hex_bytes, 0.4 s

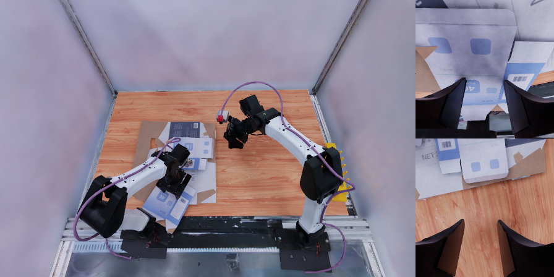R 83 811 498, -64 76 15, 23 0 97, 52. L -171 919 309, 0 100 4, 90 2 -44, 62. Camera 953, -2 85 53, 100 2 0

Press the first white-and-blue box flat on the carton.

8008008008067FC8036628658CC7C381080C91D47D
